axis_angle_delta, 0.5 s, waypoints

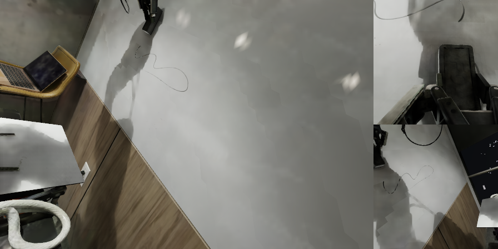R 654 350 622, 71 1 -70, -2 100 0, 47. Camera 171 -441 464, 85 48 -22, 52 -66 54

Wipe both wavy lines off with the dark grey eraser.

position: 0.8 5.3 0.8; rotation: 0.09 -0.48 -0.87 2.2; gripper: 0.6
